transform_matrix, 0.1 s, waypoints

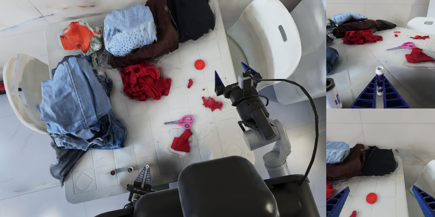R 434 -233 252, 94 12 -31, 13 -99 -1, 103. L 125 149 37, 91 -42 -2, -42 -91 -2, 12. Camera 186 63 1248, 15 -3 -99, -19 -98 0
right matrix: 0.307 0.126 0.943 0.434 0.031 -0.992 0.122 -0.233 0.951 -0.008 -0.308 0.252; gripper: 0.103
left matrix: 0.007 -0.420 0.908 0.125 -0.022 -0.907 -0.420 0.149 1.000 -0.017 -0.015 0.037; gripper: 0.012

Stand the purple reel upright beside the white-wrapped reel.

left matrix: 0.018 -0.421 0.907 0.123 -0.032 -0.907 -0.420 0.150 0.999 -0.021 -0.030 0.036; gripper: 0.000
